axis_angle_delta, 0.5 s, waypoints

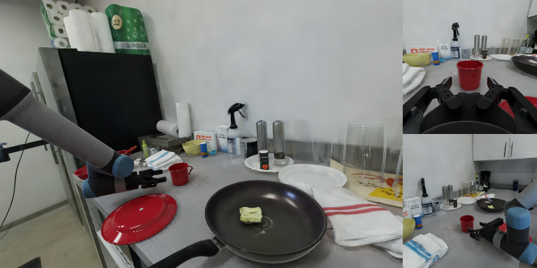R 637 148 60, 92 -38 -11, -38 -93 0, 85. Camera 272 -533 392, 66 71 -22, 70 -70 -14

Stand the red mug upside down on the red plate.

position: 4.9 -2.0 -2.3; gripper: 8.5
